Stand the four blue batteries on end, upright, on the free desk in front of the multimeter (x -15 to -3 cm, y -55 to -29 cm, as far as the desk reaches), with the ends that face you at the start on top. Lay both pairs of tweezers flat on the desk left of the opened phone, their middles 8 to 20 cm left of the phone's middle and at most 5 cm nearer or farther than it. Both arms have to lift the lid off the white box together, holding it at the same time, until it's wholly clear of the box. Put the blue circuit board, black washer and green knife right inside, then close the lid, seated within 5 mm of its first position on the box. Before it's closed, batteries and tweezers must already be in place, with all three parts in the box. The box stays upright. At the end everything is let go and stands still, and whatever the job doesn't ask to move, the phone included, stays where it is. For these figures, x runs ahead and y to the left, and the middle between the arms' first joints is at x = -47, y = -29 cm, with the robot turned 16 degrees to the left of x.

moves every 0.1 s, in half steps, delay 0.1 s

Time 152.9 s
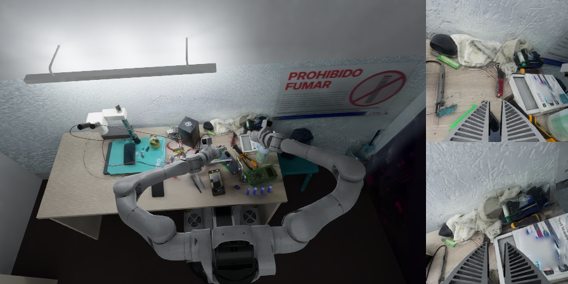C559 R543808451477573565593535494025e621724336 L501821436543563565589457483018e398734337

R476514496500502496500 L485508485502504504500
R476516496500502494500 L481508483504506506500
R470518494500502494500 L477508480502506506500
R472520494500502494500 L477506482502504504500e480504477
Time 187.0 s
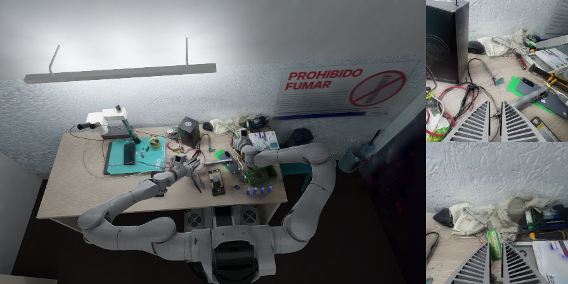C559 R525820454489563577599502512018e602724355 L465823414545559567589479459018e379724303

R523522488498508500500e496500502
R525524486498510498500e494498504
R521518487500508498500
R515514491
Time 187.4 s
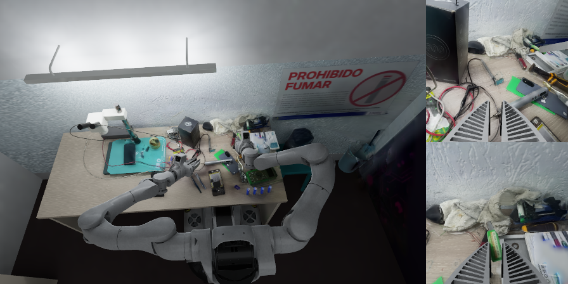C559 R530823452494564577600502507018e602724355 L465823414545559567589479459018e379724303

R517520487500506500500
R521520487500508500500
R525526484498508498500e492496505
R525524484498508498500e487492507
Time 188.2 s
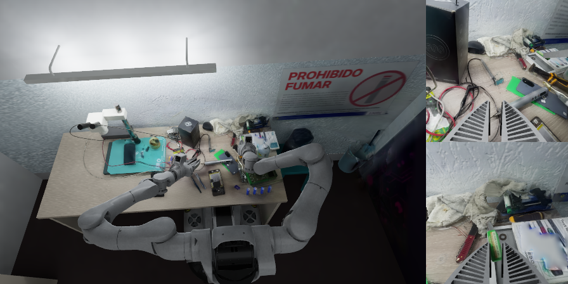C559 R536828449501564577600501498018e600725356 L465823414545559567589479459018e379724303

R523526484498508500500e483492511
R509510493
R504510496502502500500
R508524495
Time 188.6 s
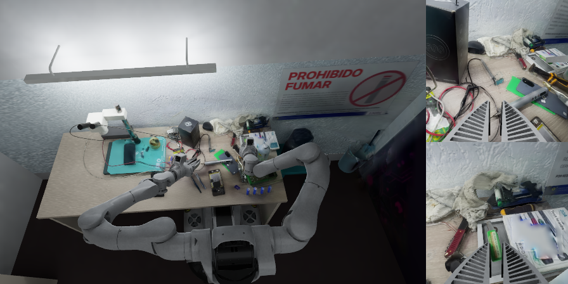C559 R540832447505564576600500493018e598724357 L465823414545559567589479459018e379724303

R511528493e481502511
R506526494e477496512
R496516502
R498516502
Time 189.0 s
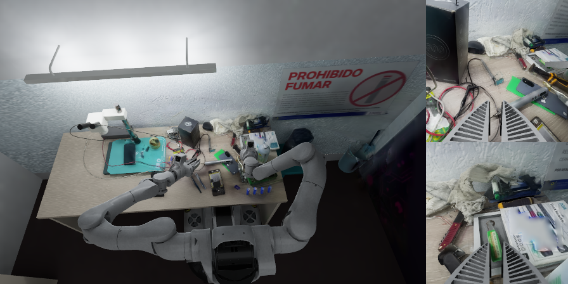C559 R541836446506564576600500493018e595725359 L465823414545559567589479459018e379724303

R504520496
R504518496e481500509
R502514498500502500514e483496509
R496500504500500500508
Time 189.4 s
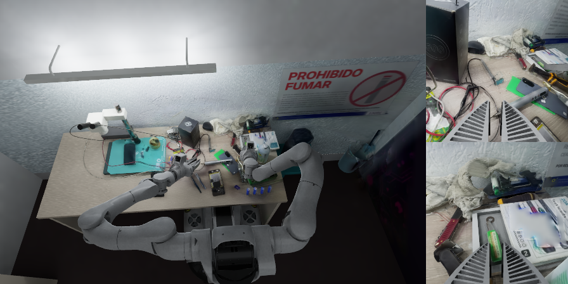C559 R542840446506565576600500492020e593726359 L465823414545559567589479459018e379724303

hold
hold
hold
hold
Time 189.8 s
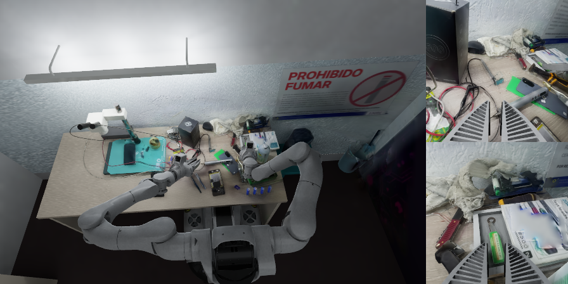C559 R541839447506565576600500492026e592725360 L465823414545559567589479459018e379724303

R502470500
R502440500
R502454500
R504482500
R504500496
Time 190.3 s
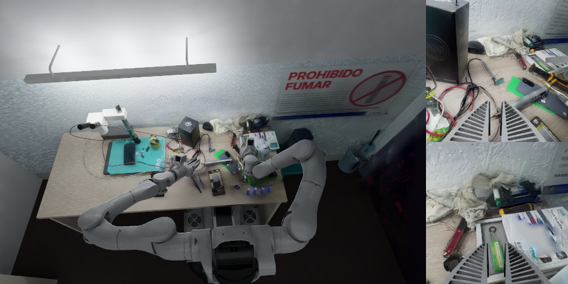C559 R541832447506564576600500492026e594720359 L465823414545559567589479459018e379724303

R504502496
R504502494
R502502496
hold
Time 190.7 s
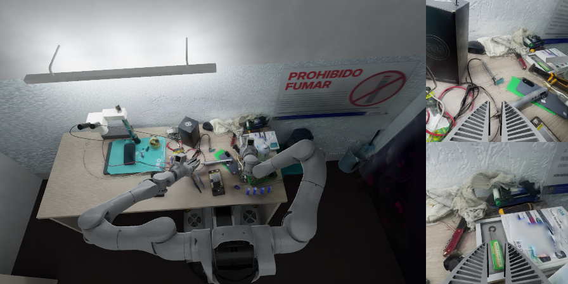C559 R541832447506565576600500492026e594719359 L465823414545559567589479459018e379725303

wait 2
R508492505498500496495 L502500504500502500506
R513484509494498494495 L505502508500504502506
R515474515493498491495 L505502510
R509478517e488462503 L505498508
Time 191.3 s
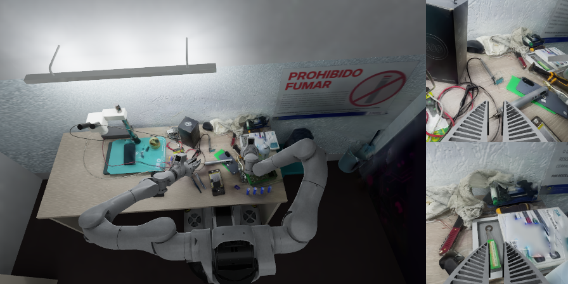C559 R544830447509568573600495493020e594716359 L466823415545559566588479458022e379725304

R503476518498498496500e486462503 L505500508502502502500
R505472520496496494500 L505500510502504504500
R507470521494496494500 L505500510
R509470519494496494500 L505500512500502504500
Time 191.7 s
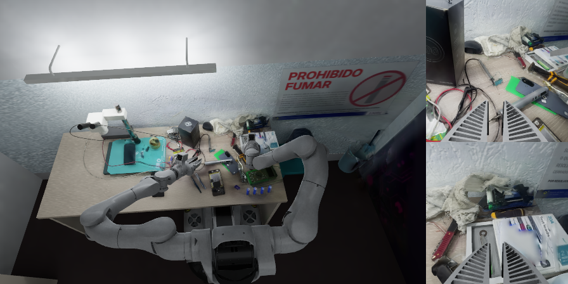C559 R547827449511570571599490494019e593709359 L467824417546560566588481457022e379725306

R509468521494496494500 L505500512500502504500
R509470521494496494500e488462497 L507500513500504504500
R505474518494498496500e486466499 L505500508
R505474516494496494500 L505500508
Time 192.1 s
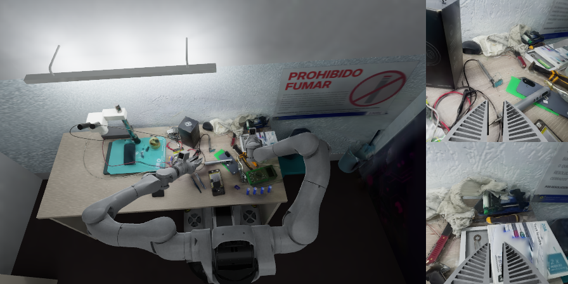C559 R549822452513573567599486496019e592703358 L468824418545561565588483455022e380726309

R507474517494496494500 L507500511500502502500
R509472519494496494500 L507500511500504504500
R507472519494496494500 L507500513
R507470519494496494500 L507500513500502504500
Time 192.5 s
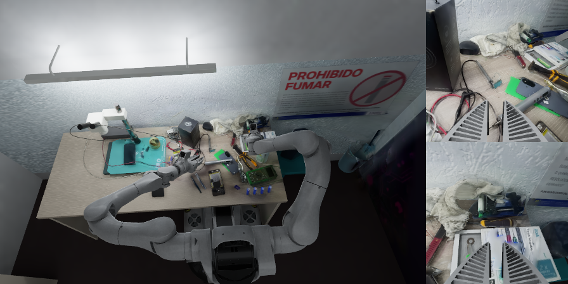C559 R553818454516575564598480499019e590699358 L469825420545562564587484454022e381726311

R505470518494496494500 L507500511
R503476516494498496500 L505498508500502502500
R505478514494498496500 L503500508
R509478515494496498500 L505500510500504502500
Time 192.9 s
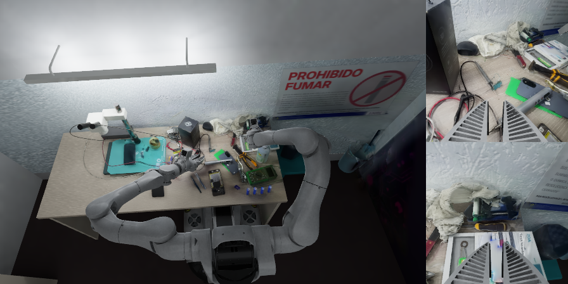C559 R555815456519577561597476501019e589696358 L470825422545563563587485453022e382726313

R511476517494496498500 L507500511
R515476517494498498500 L507500513500502504500
R515478515494498496500 L507500511500502504500
R515478515494496496500 L507498511502504504500
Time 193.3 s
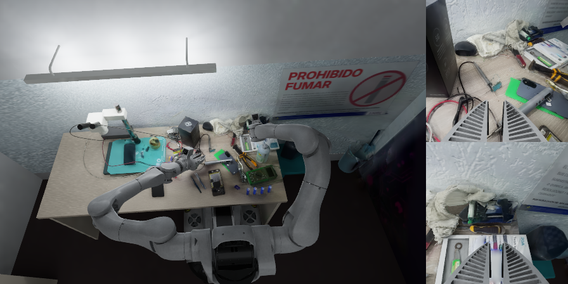C559 R558811459520580557596474504019e588694357 L472826423545564562586487451022e383727315

R515480513494496498500 L505500510
R521490509496500506500 L507500513500504504500
R524500506497500512500 L507500515
R530504504499500514500e545514485 L509498517500504504500
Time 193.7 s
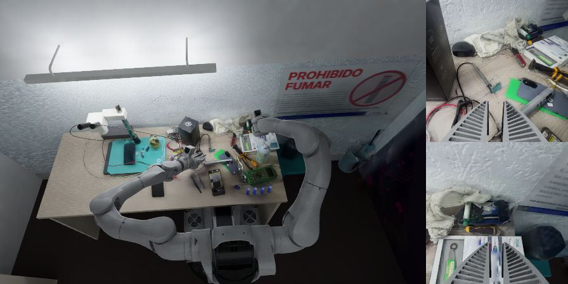C559 R561808460518582554597475506019e589693356 L473826425545565561586489449022e384727318

R530502506499502514500e547516483 L509500515
R524504502497502516500 L511500513500504504500
R524510500499500516500 L511502513500504504500
R526512500501502518500 L511500517502504504500
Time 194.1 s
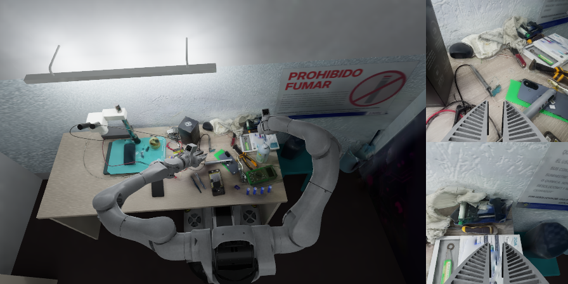C559 R567809461510584553599485505019e597695353 L475827428545566560585490448022e386727321

R526512500501502520500 L511500519502506506500
R524510502503502518500 L513500517500506506500
R526510502503502518500e546530475 L513500519500504504500
R522512500503502518500e546534473 L513500519500504504500
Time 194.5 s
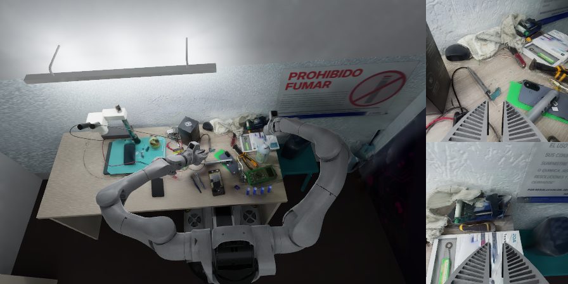C559 R572812460500585553600497504019e605698349 L477828431544568559583493445022e388727325

R524518494501504520500 L511502517500504506500
R522518496501504518500 L511500517502506506500
R526516498501502518500 L511500519502506504500
R528518498501502518500 L511502519500504504500
